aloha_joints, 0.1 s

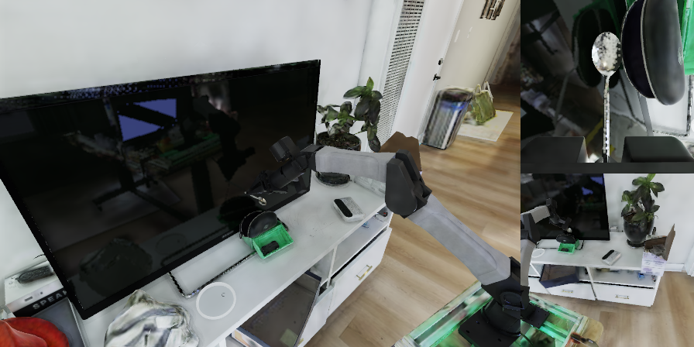R joints 22 153 142 -37 -10 117, 601 322 245, 54 41 -73, -83 14 -54, 5. Camera -40 620 734, 76 -40 -51, -47 -88 0
[0.390, 2.665, 2.477, -0.648, -0.179, 2.038, 0.07]

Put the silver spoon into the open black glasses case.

[0.389, 2.652, 2.460, -0.648, -0.175, 2.039, 0.00]
